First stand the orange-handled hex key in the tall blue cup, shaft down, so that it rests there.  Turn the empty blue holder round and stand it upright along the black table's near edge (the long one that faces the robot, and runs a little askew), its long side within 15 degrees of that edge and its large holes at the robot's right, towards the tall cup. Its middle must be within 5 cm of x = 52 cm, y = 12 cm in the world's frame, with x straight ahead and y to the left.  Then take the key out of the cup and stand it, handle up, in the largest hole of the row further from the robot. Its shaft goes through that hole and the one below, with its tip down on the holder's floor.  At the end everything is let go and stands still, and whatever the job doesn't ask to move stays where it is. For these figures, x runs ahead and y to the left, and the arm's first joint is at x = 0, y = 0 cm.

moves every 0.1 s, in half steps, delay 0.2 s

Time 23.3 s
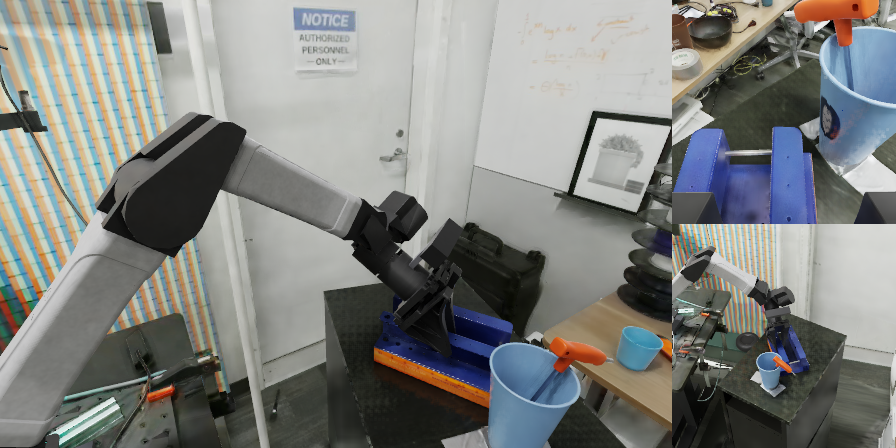C525 R541600351574553458451499413026

R496502499499500501479
R496502499499500501479
R496488501499496501490
R494474503499492501490
R492464511499476501490
R489456520499460501490
R484456526496448504490
R482458527494442506490
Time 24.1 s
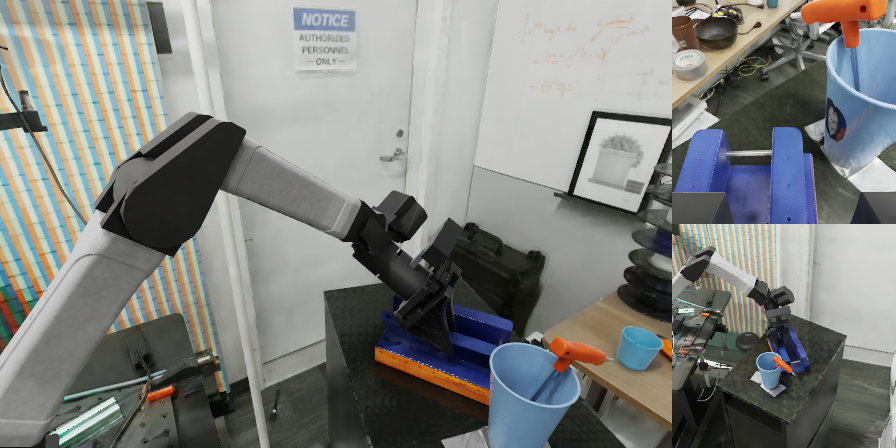C525 R541600352576552462455500411022

R484458531494440503490
R484460531497438503490
R485460530497438503490
R485462530497436503490
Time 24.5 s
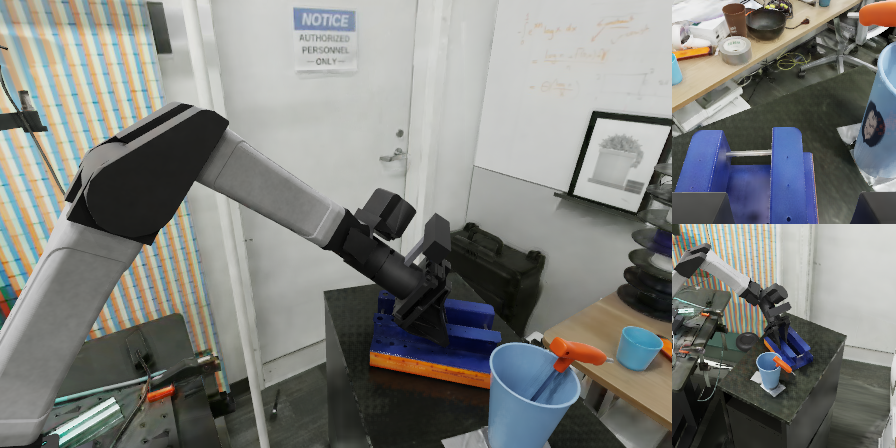C525 R540600356582553481479499402022

R485462533499436501490
R482462539500434500490
R478464543500432500490
R475464546500432500490
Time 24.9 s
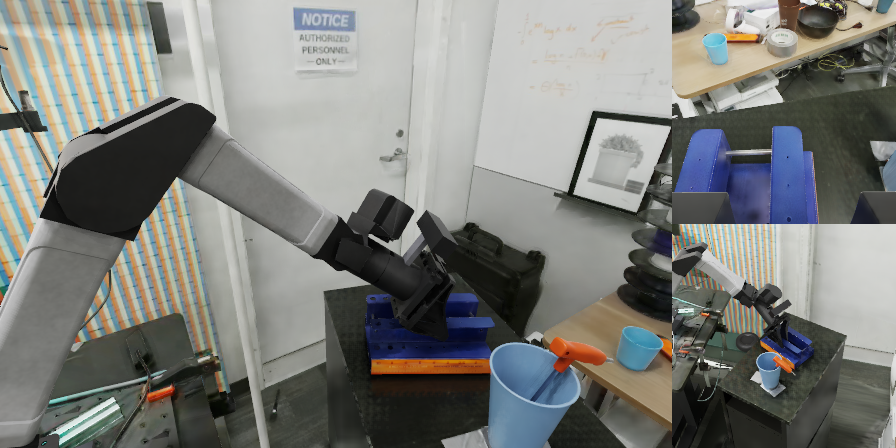C525 R539599359584555502504497400022

R475464546501432499490
R474464544504432499490
R473464543504432499490
R473464543503432497490
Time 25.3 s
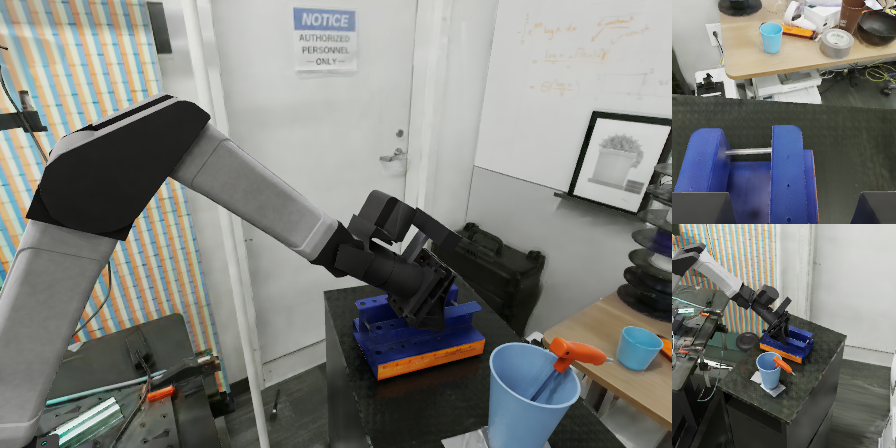C525 R538599364578557525533496406021

R473462543503434494490
R473460543503434494490
R475460543504434493490
R481458543504434493490
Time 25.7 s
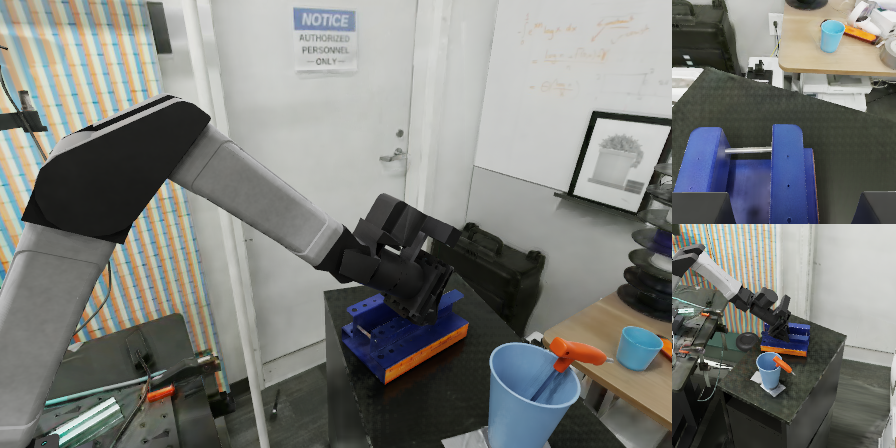C525 R535600368566559547558499419021

R485458544505434491490
R490458548508434489490
R491460550511436488490
R491460550511436488490
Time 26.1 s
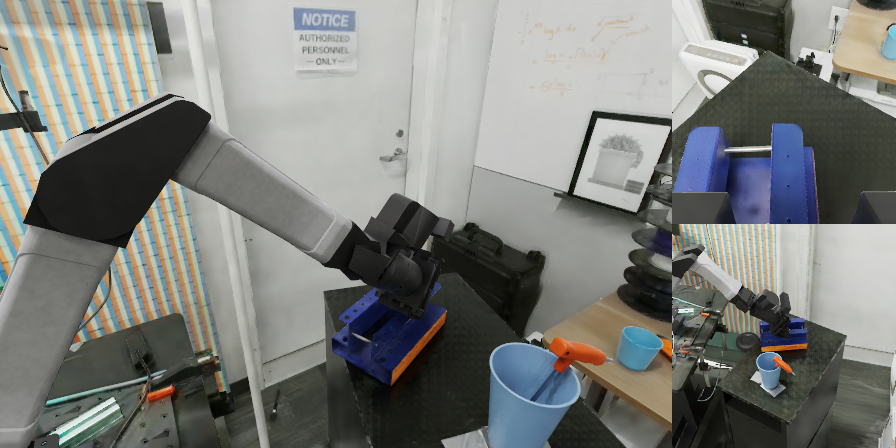C525 R530600372548561563580500440021

R491458550511438488490
R490458548511438488490
R488458547513438490490
R488458547515438490490
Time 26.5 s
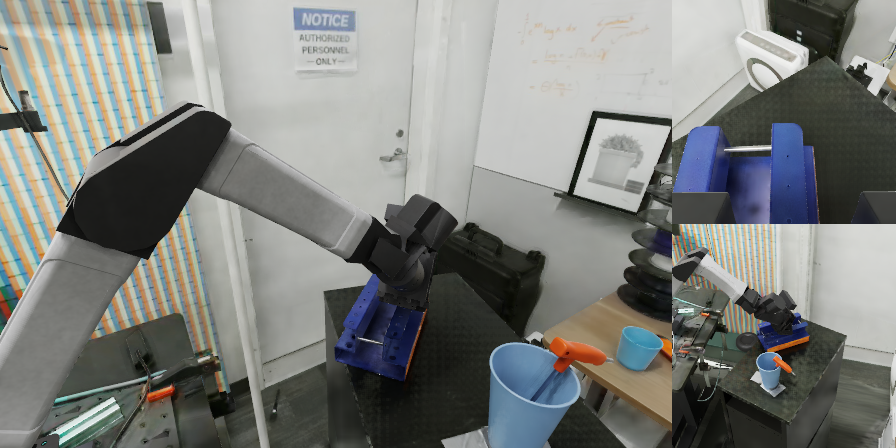C525 R528600376527562574594501465021

R490460548515438490490
R490460548518438490490
R491468547520442488490
R492476543520450488490
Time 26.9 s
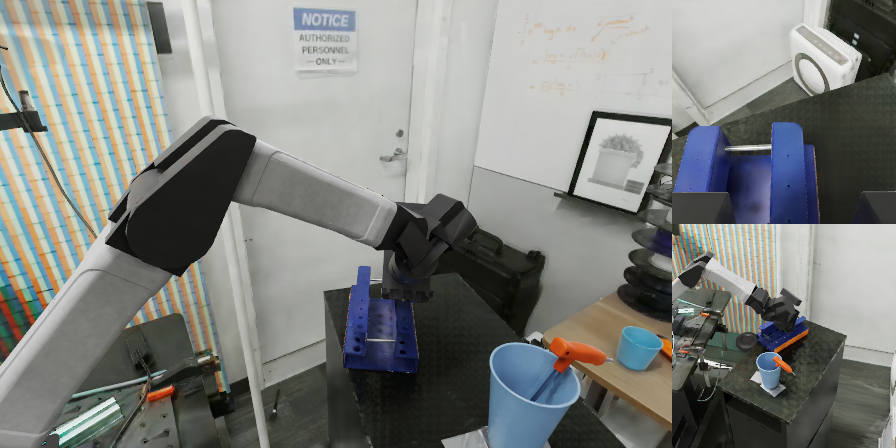C525 R525600381503563578600504493021

R494482541520458488490
R496482533518470490490
R499486524517480491490
R500494520514486491490
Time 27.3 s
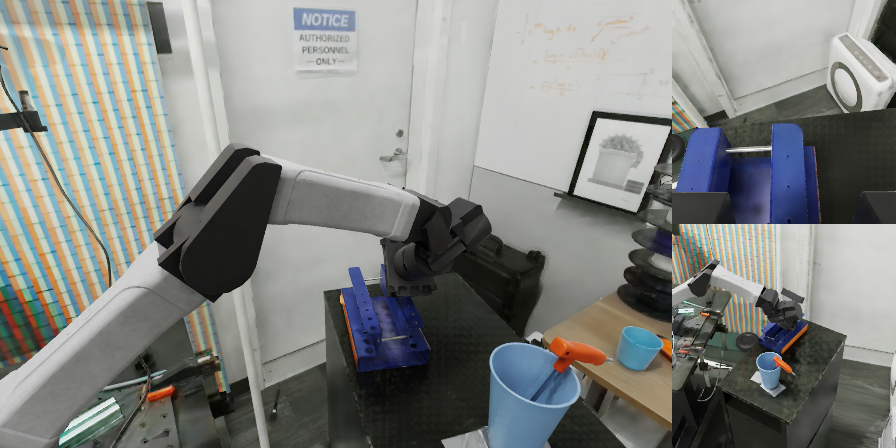C525 R524600383486561578599504515021

R502500518513488493490
R503506517511488491490
R503510517510488493490
R502510516510490493490
